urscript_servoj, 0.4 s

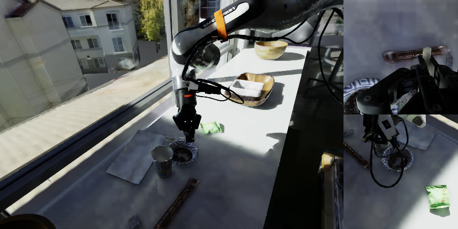R joints -16 27 23 -98 22 100 4, 549 161 197, -40 50 -77, 22 87 45, 11. Camera 317 556 613, 50 -66 -56, -82 -57 -7
servoj([-0.2833, 0.4714, 0.3932, -1.7068, 0.3837, 1.7442, 0.0646])
rq_move(224)

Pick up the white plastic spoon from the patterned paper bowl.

servoj([-0.1653, 0.4558, 0.3306, -1.7213, 0.0765, 1.7956, 0.1573])
rq_move(254)
